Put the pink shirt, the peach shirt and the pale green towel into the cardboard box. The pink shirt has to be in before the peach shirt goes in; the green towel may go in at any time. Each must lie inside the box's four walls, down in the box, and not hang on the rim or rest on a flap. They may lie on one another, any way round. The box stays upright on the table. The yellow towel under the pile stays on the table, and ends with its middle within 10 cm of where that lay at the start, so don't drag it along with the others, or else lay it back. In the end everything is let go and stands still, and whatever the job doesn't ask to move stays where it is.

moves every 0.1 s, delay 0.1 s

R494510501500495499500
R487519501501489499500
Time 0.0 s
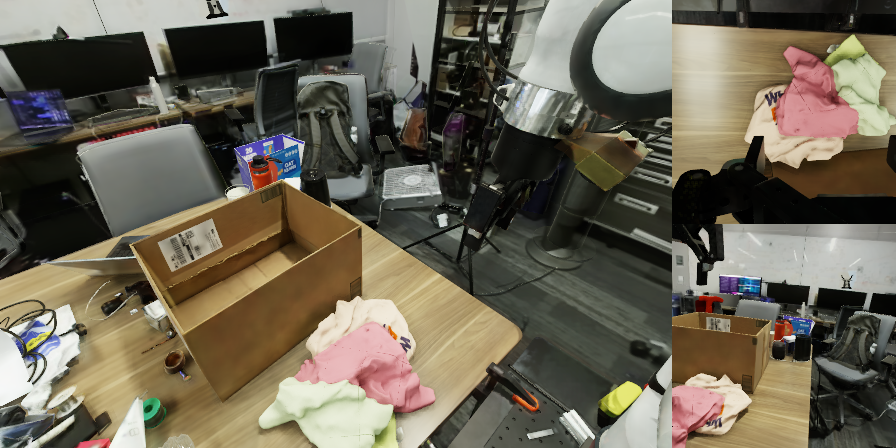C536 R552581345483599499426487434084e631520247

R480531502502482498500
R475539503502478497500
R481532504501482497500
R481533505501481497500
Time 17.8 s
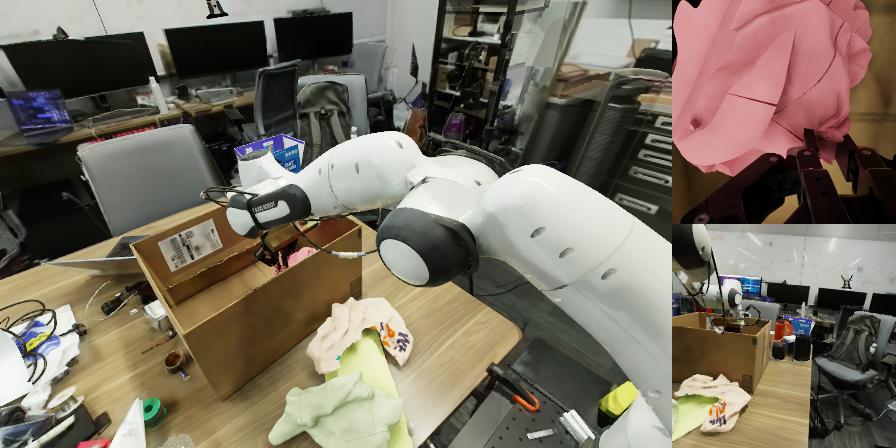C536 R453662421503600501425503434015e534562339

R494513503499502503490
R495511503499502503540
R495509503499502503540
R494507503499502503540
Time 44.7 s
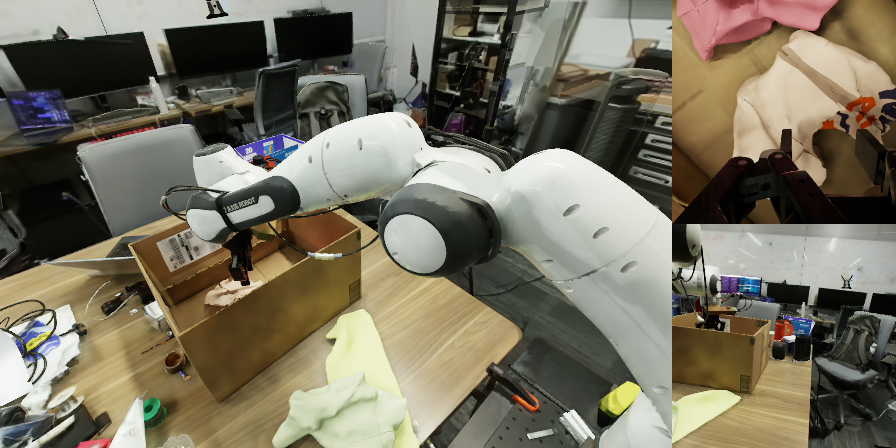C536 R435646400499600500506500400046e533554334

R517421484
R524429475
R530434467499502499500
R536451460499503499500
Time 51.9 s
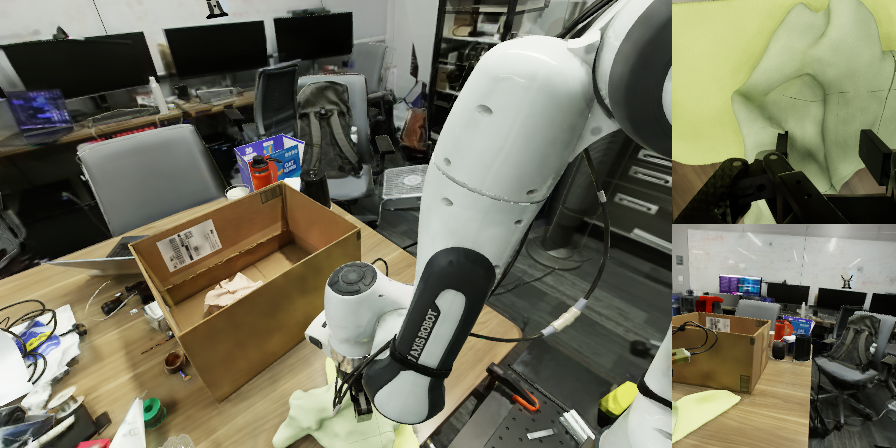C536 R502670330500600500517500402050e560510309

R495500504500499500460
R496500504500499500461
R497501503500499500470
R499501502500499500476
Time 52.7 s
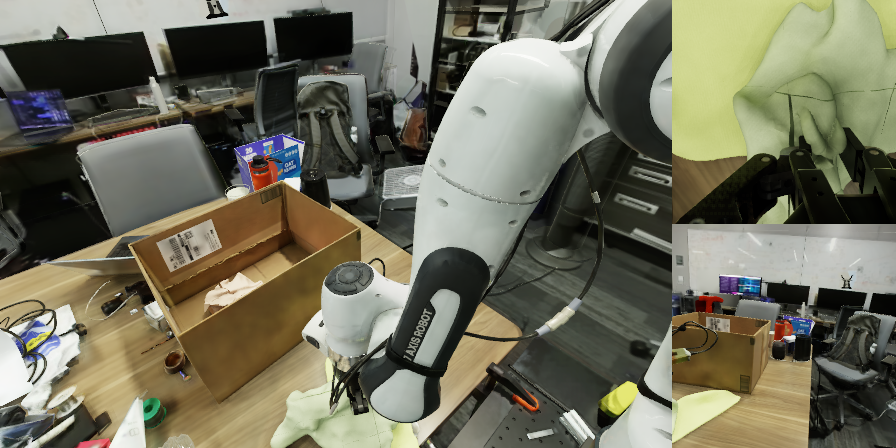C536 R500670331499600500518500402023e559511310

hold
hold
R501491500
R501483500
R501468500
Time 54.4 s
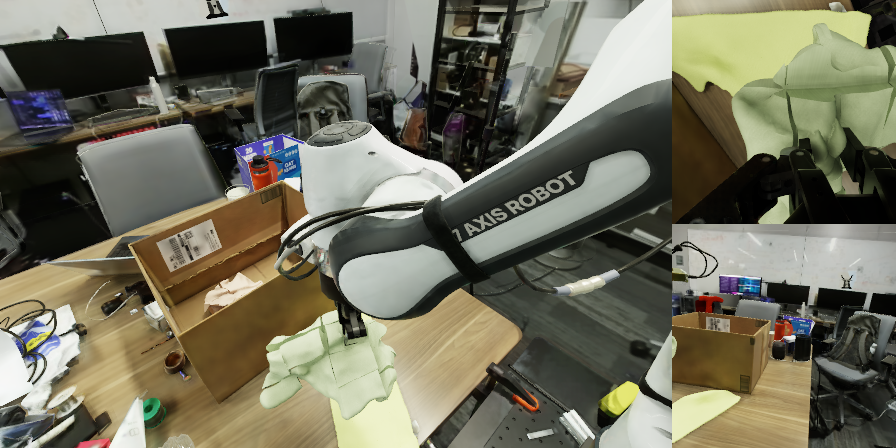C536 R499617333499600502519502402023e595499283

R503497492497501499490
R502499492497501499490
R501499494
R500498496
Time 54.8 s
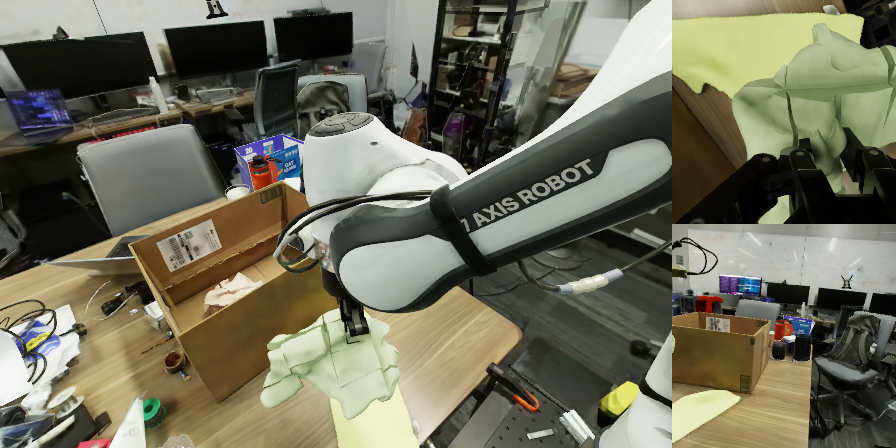C536 R500616332500600500519500402023e597499282

R499498498
R500497499
R500498500
hold
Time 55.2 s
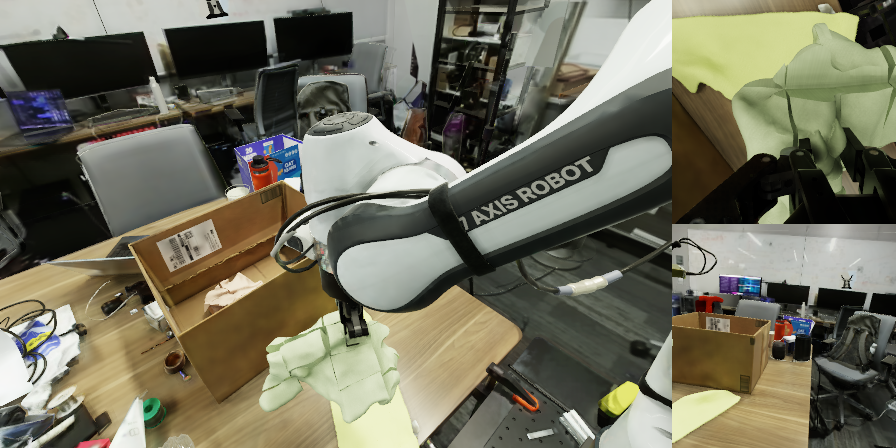C536 R500616331500600499518499402023e597499282

hold
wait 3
R501481502
R502461503
R500439509501502501490
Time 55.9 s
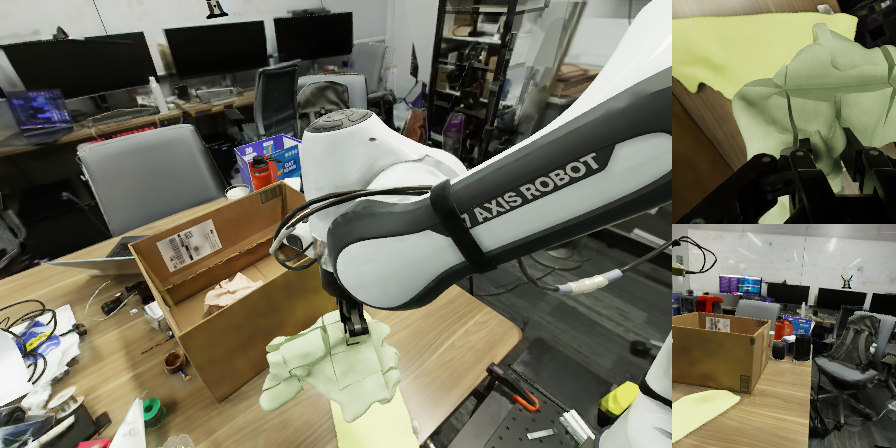C536 R500614331501600499519499402023e598499281

R498426514501503502490
R494423523501506502490
R490426530500508502490
R482437542500512502490
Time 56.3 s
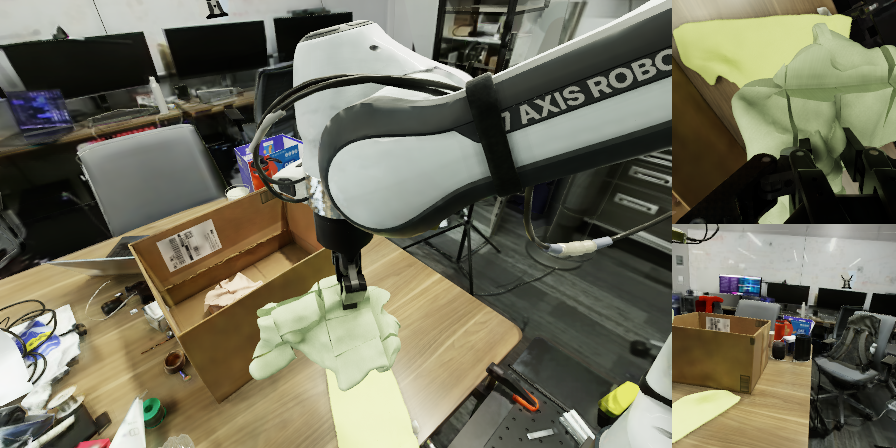C536 R500593334499600500516501401023e603500277

R474447551500516502490
R470464554500518501490
R468479554500518500490
R467489553500517499490
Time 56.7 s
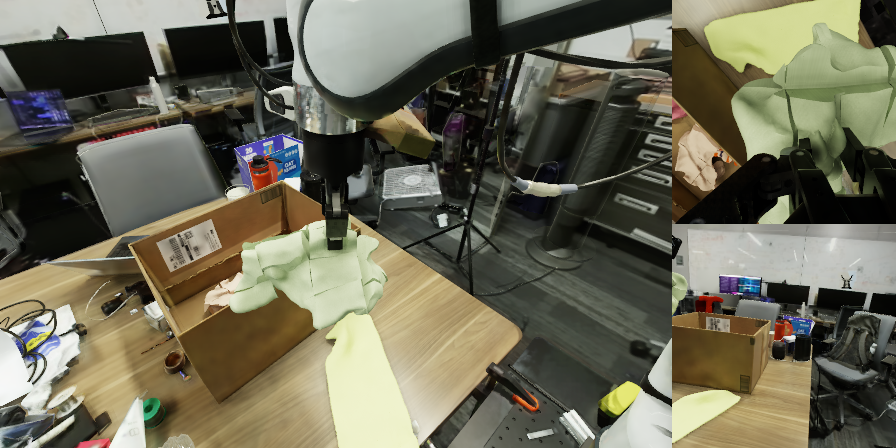C536 R495575345494600501504502400023e600500280

R474497543500514498490
R474499543500514499490
R473500545501515499490
R472500550501516499490
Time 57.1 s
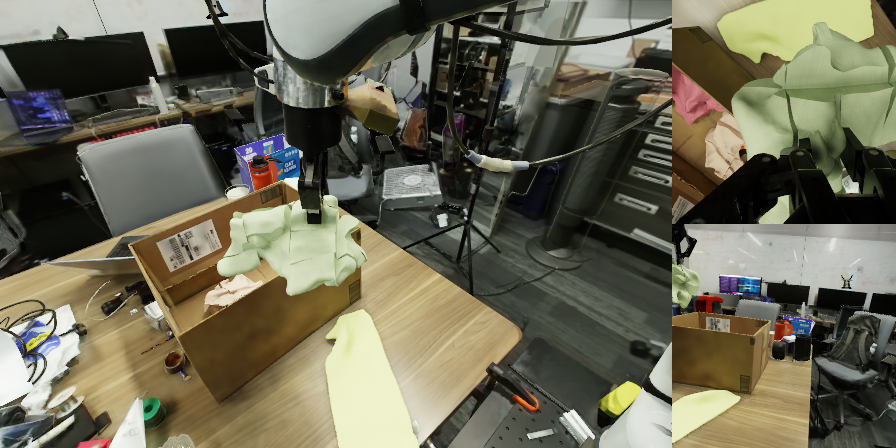C536 R488572356493600501492500400023e592499287

R476502542502513499490
R475504544501514499490
R473505546502515499490
R470505551502517500490
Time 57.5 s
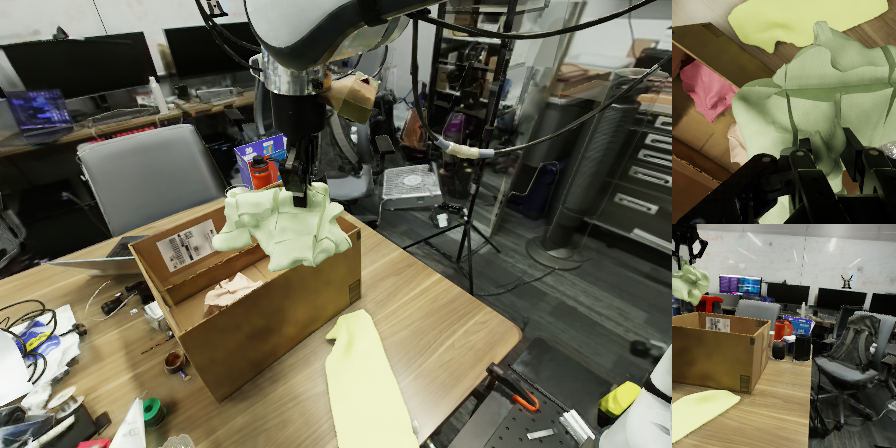C536 R482571366491600502481500402023e585500294

R474506544502514500490
R473507545502514500490
R471507547502515500490
R468507552502516500490
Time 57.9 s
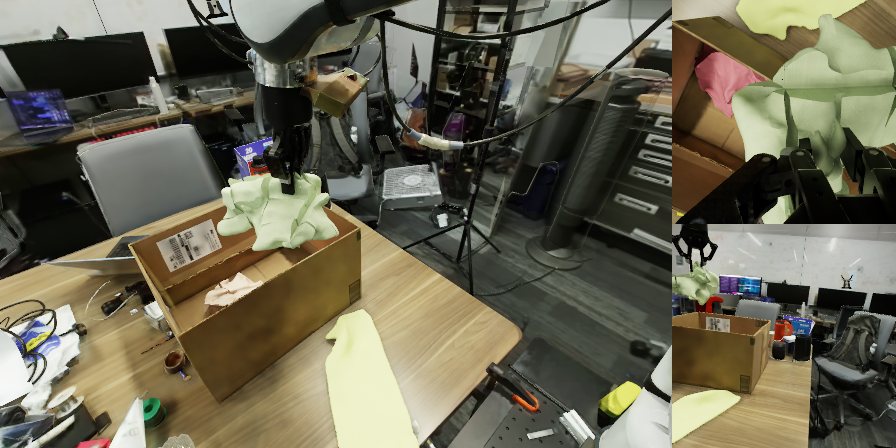C536 R477570376490599503469500405023e579502301

R473507544502514500490
R472509546502514500490
R472509547502515499490
R469508551502516500490
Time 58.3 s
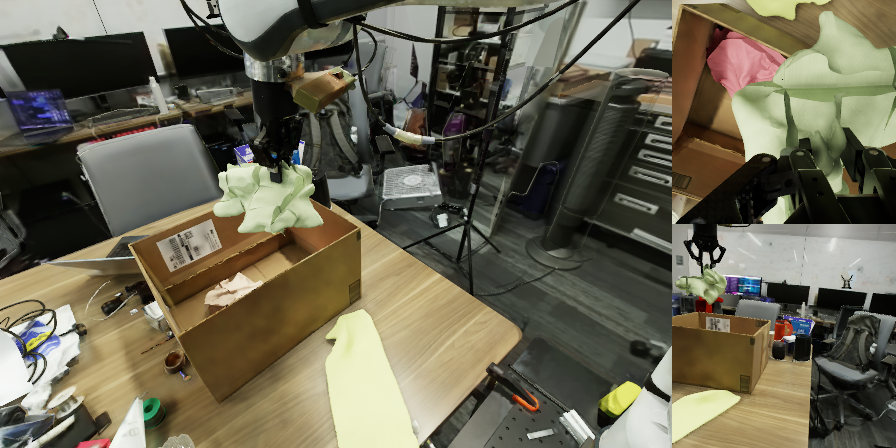C536 R470570386488599505458499409023e572505308

R474508543502514499490
R473514544501514499490
R473518545501515498490
R470522548501516499490
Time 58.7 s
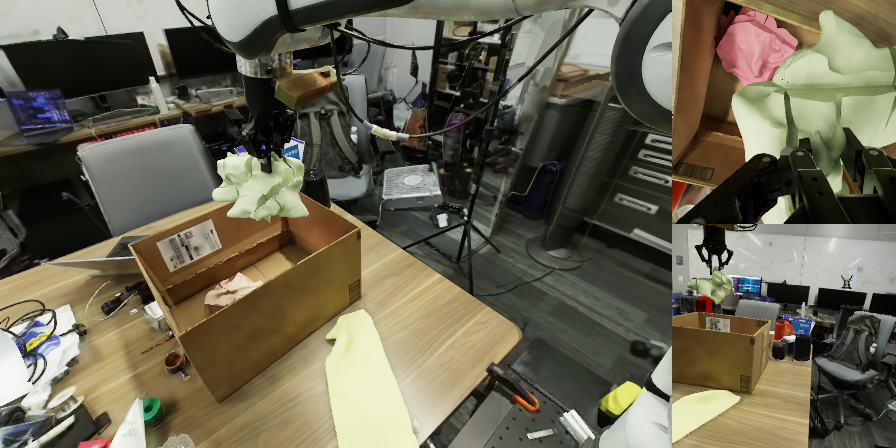C536 R464571397487599506448498415023e565510315

R475520541502513498490
R477531535501511497490
R480539530501510496490
R480547529501510496490
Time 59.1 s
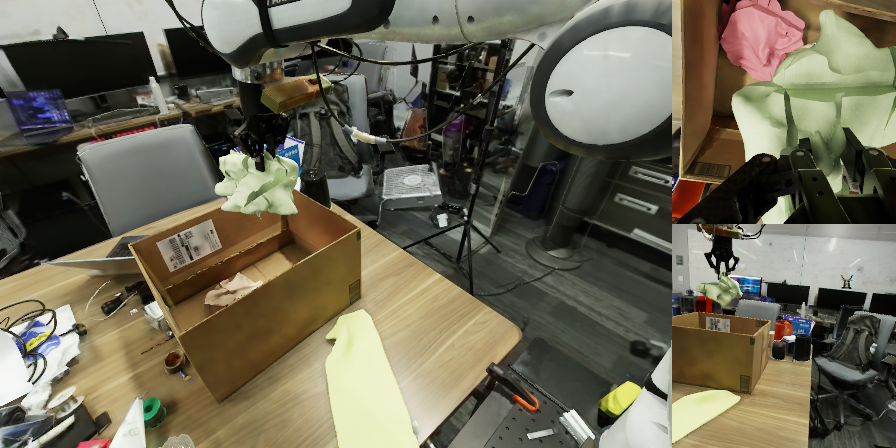C536 R459575406487599506440497420023e559516322

R484540524501508496490
R487544519501506496490
R489547514502505496490
R490552512502504496490
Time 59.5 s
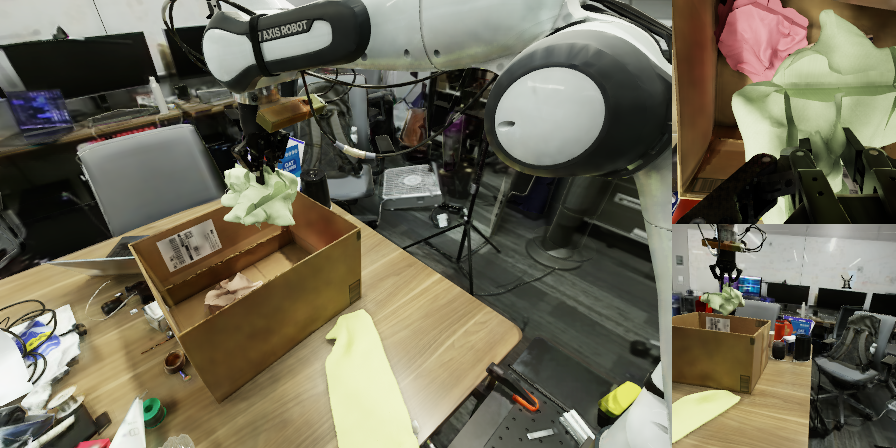C536 R457586410490599504436496423023e554522327

R491544511502504497490
R493548509502504496490
R495551508502503496490
R495556507502503496490
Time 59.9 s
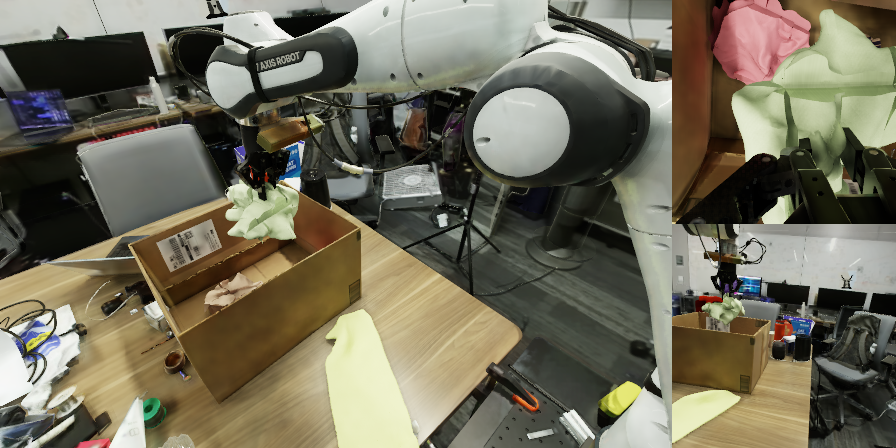C536 R456597411492600502435496424023e551526330

R496548506503503496490
R496551506502503496490
R497552505502503496490
R497557505502503495490
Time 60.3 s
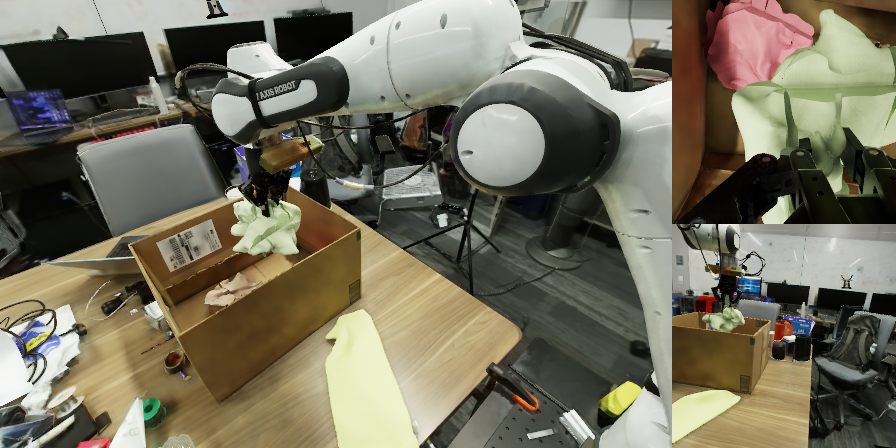C536 R456608411494600500435496424023e549529332

R497548505503503496490
R496551505503502496490
R496552505503502496490
R497557505503502496490
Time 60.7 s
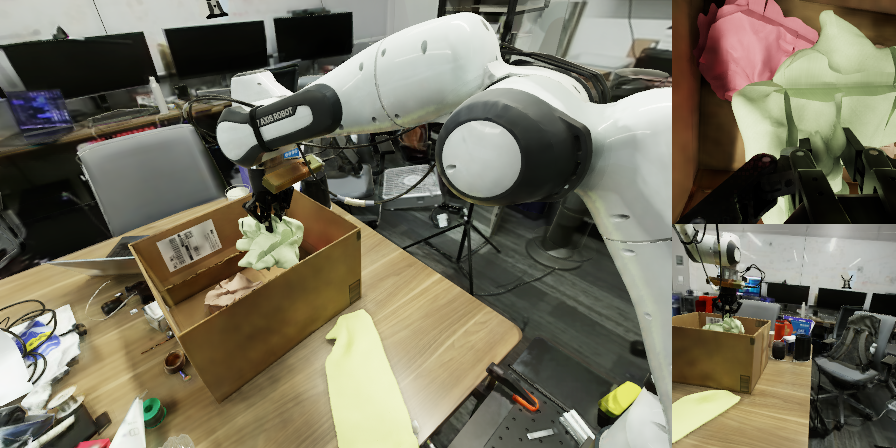C536 R456620411496600497435496424023e547533334

R497559505503502496490
R497557505504502497490
R497551505504502497490
R498544504505502497490
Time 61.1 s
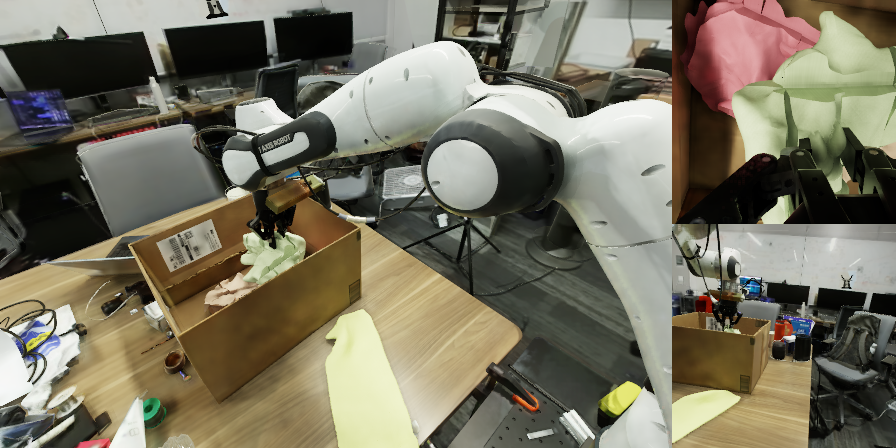C536 R456633412498600496434495425023e545538336

R498532504505502497490
R498528503505502498490
R498525503505502498490
R499525503505502498490
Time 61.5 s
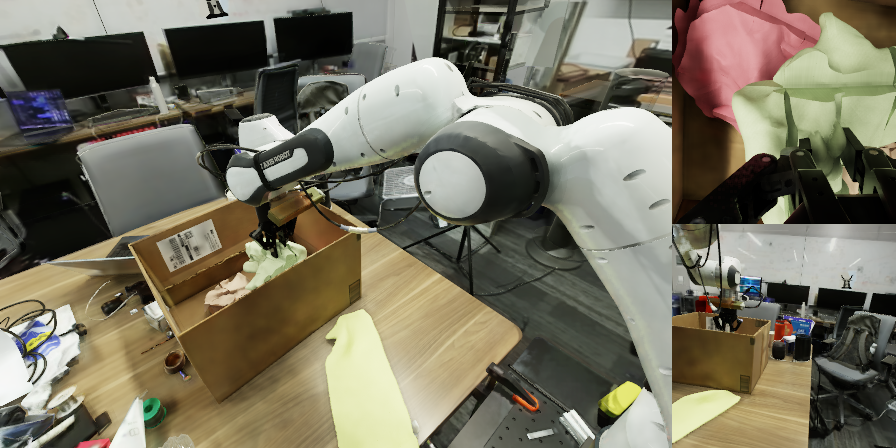C536 R455640412498600496434495425023e544541337

R499525502504502497490
R500525502504502497490
R499525503504502497490
R498525503505502498490
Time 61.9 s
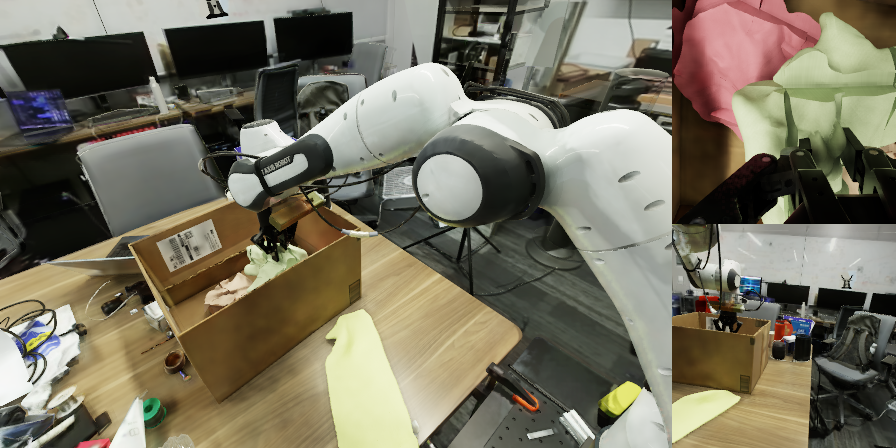C536 R456643412498600496434495425023e543542338

R498524503505502498490
R499521503505502497538
R500519502504501497538
R500518502504501497537
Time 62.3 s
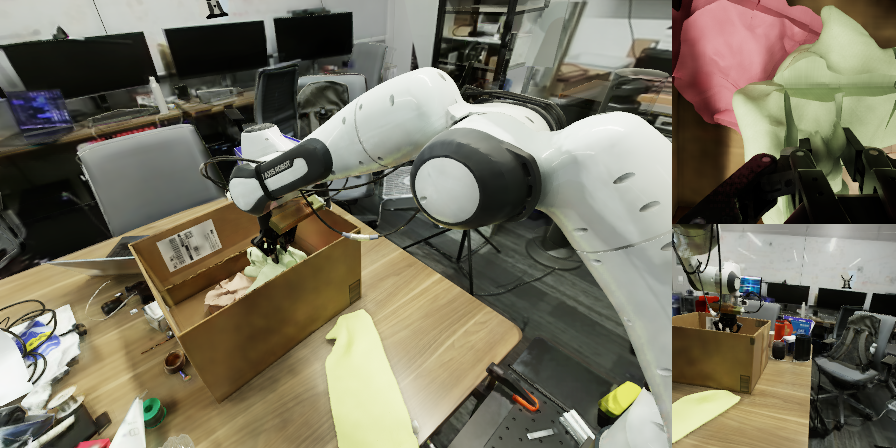C536 R455645412497600496434495425027e543543338

R500518502504501497529
R500517502504501497521
R500516503504501497512
R500514502504501498500
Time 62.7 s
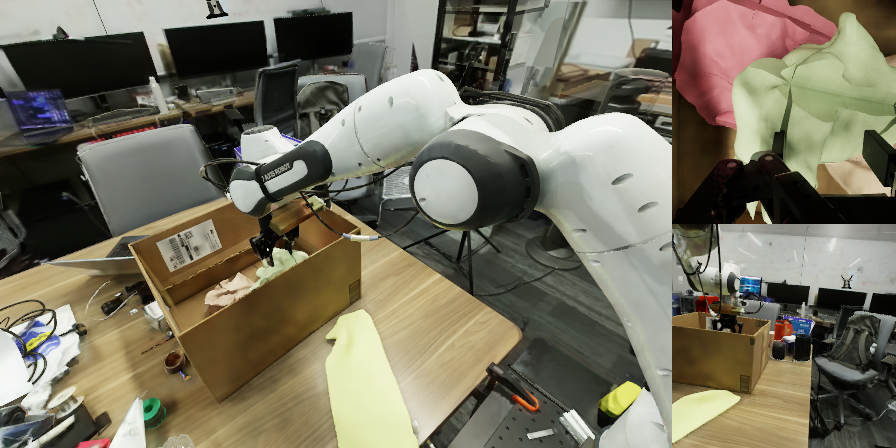C536 R455646412498600497434497425059e542543338

R499510501503501498500
R500505500
hold
hold
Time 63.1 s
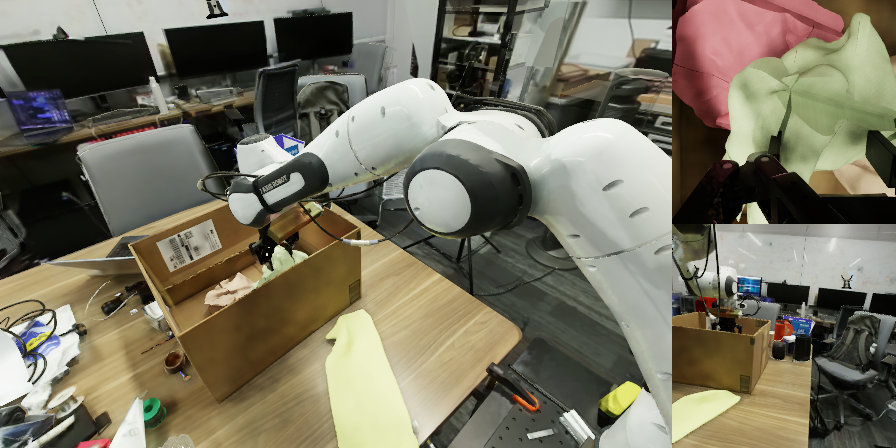C536 R455650412500600501434500425060e541545337

R502500500
hold
hold
hold
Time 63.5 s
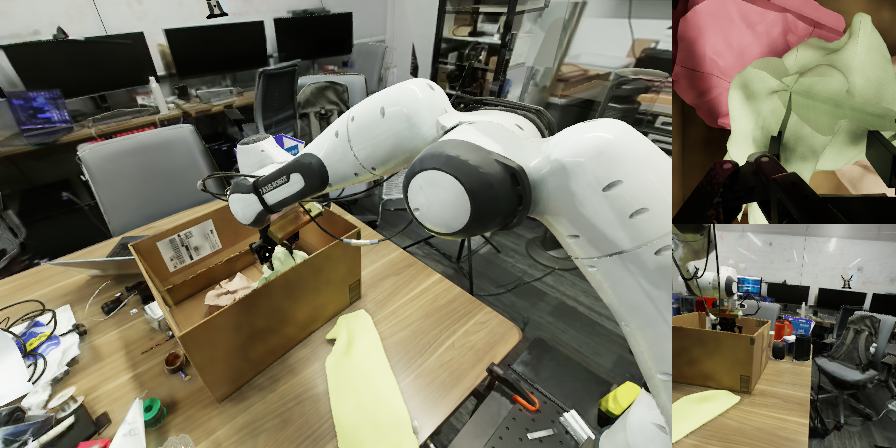C536 R455650413500600501433501425060e541545337

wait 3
R502484498500500502500
R502468497501500503500
R504446495502500504500
R505429493502500506500
R507418491503500506500
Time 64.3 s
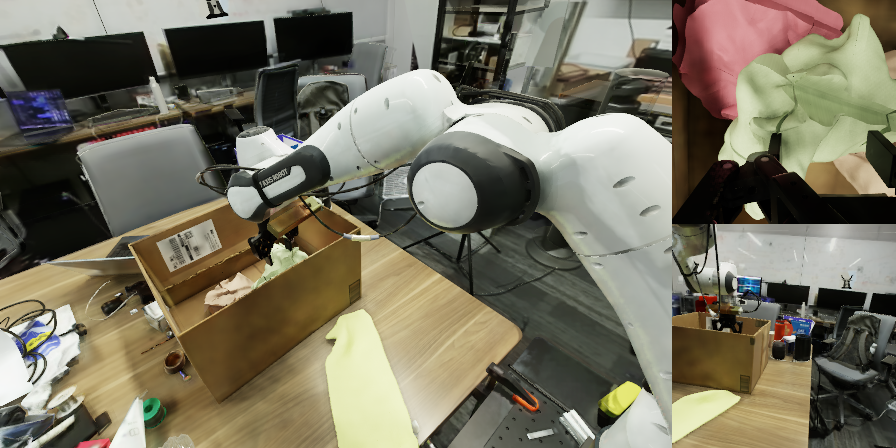C536 R455643413498600503433501426060e542541336

R509416488502500506500
R510417485502500506500
R510420484501500506500
R510424483501500506500
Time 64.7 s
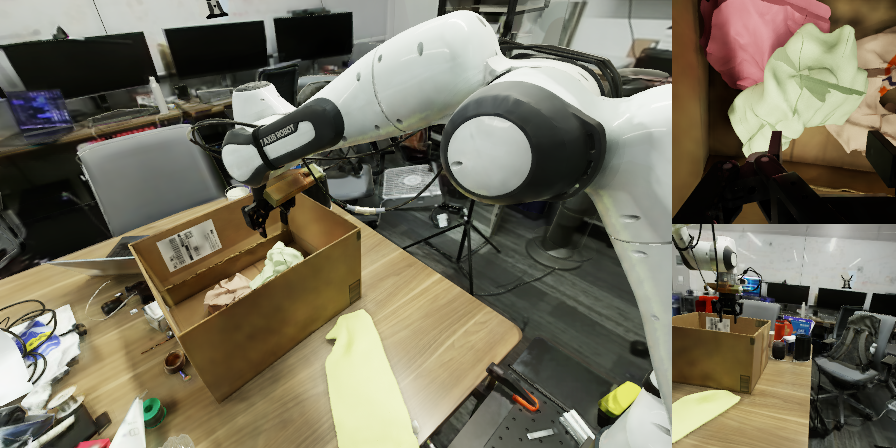C536 R455620414493599508433501426060e548529331

R510428484500500506500
R509439485500500506500
R507450487499500505500
R506469489499499503500
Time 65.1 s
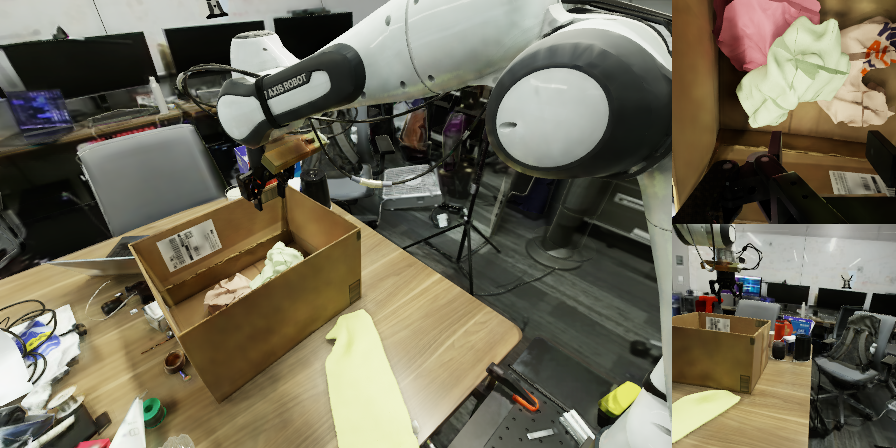C536 R457599412488599511433500426060e554521325

R504483490498499502500
R502493492498499502500
R501497493498499502500
R501496493498499502500
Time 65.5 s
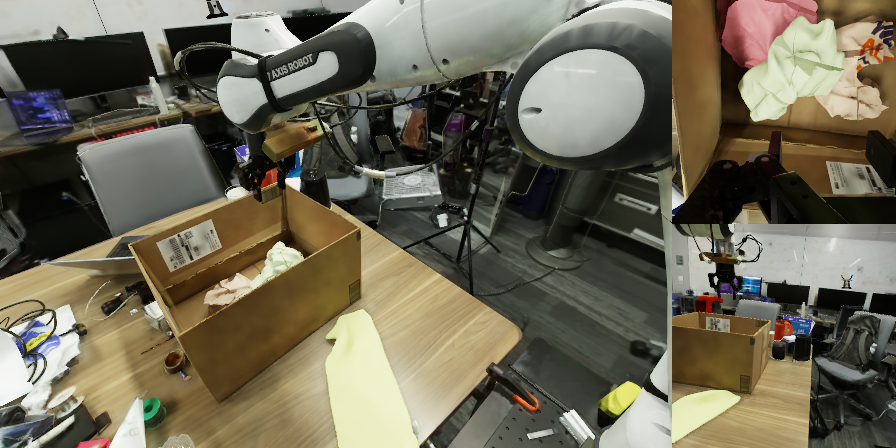C536 R458595411487598512433500426060e557518323

R500494494498499502500
R500494495
R500495497
R501497498
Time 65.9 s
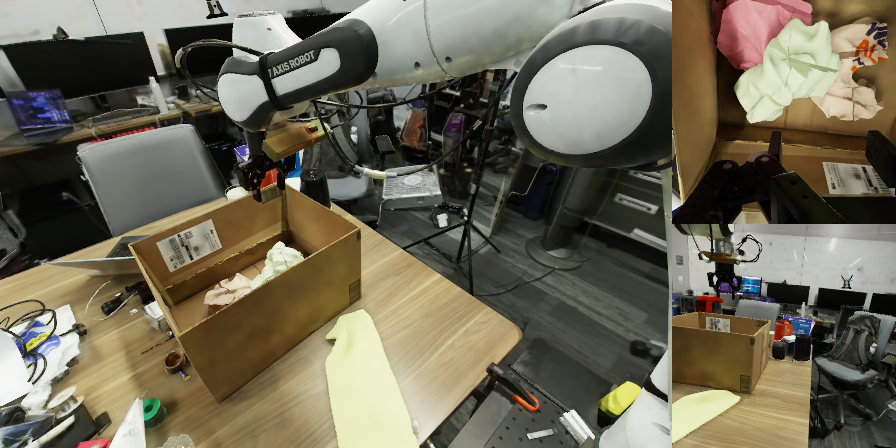C536 R458594409486598510432498426060e557518323

hold
hold
hold
hold
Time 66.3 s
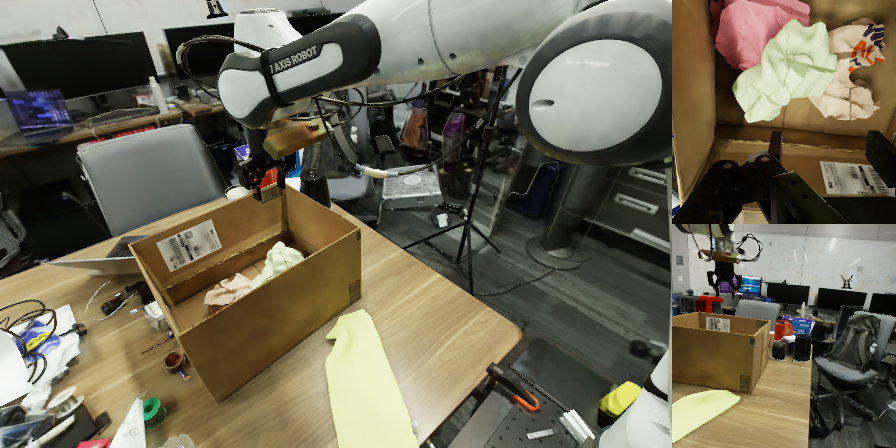C536 R458593409485598510433498426060e558517323

hold
hold
hold
hold
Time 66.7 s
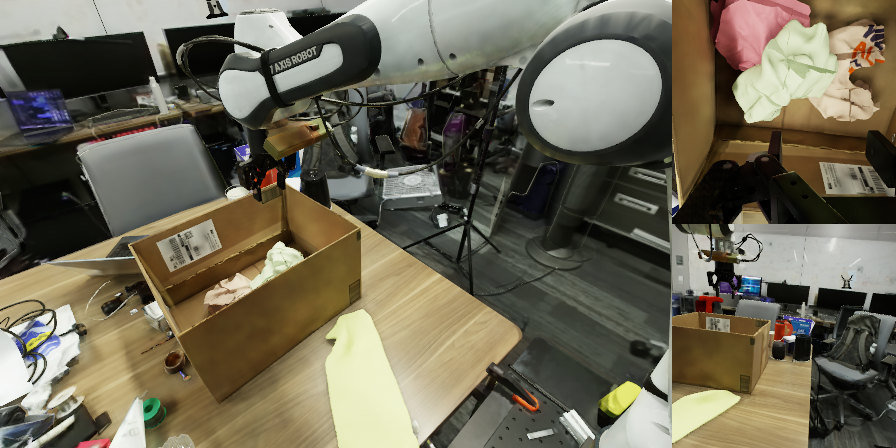C536 R458593409485598510433498425060e558517323

hold
hold
hold
hold
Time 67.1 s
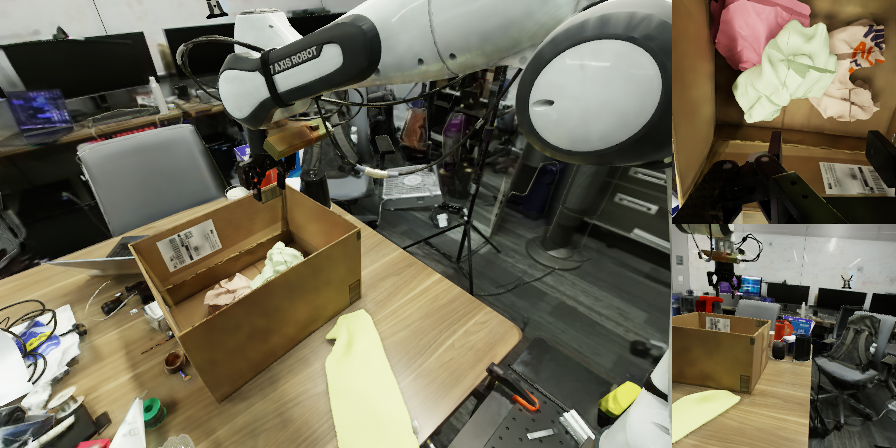C536 R458593409485598510433498425060e558517323

hold
hold
hold
hold
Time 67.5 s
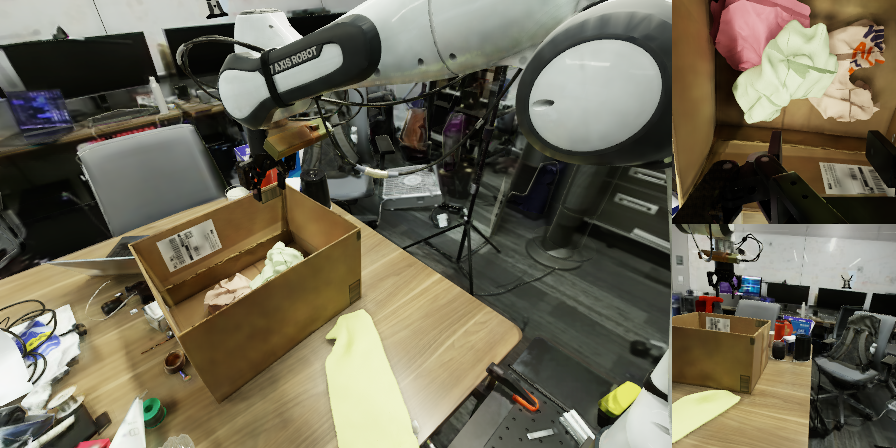C536 R458593409485598510433498425060e558517323

done
